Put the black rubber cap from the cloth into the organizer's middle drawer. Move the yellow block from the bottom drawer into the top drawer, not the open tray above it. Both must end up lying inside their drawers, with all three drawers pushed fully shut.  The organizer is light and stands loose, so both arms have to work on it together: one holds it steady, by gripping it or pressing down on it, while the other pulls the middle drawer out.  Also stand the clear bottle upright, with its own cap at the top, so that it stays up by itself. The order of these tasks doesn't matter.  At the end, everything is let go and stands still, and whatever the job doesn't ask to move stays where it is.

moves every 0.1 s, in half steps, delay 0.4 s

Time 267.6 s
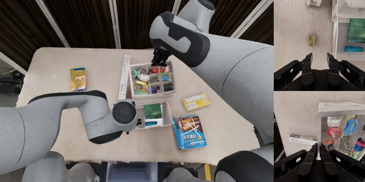C569 R522656348465594497513502401005e555552239 L494689276499600504599500515036e422549231

R500520486496504498495 L578510466509496503500
R500520486496504498495 L583514470509496503500
R500520486496504498495 L580526477509498503500
R500520486496504498495 L575534483508498502500
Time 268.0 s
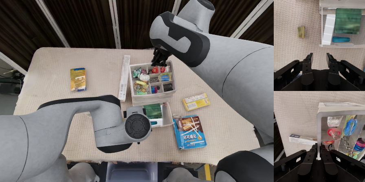C569 R522656348465594497513502401005e555552239 L505687269500600508599499514036e425549230

R500520486496504498495 L561550491508496502500
R500520486496504498495 L551560498506496501500
R500520486496504498495 L538558507506496501500
R500520486496504498495 L529554512506500501500
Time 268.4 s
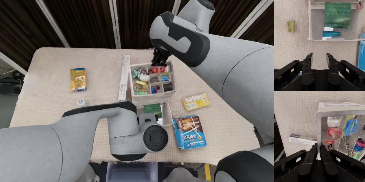C569 R522656348465594497513502401005e555552239 L516689265498599511599500513036e438548229

R500520486496504498495 L521538522507500500500
R500520486496504498495 L515524526509500499500
R500520486496504498495 L510510537512500500500
R500520486496504498495 L503500546513500498500
